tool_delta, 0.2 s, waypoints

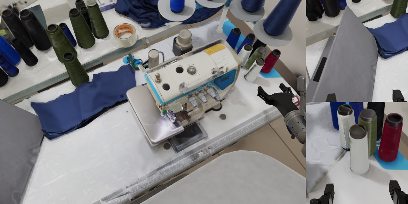R 410 764 394, -13 42 90, 99 0 14, 72. L -451 571 30, -6 61 79, 100 -2 9, 72. Camera 882, 0 91 41, 100 0 0

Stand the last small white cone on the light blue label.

R501501487500500500501
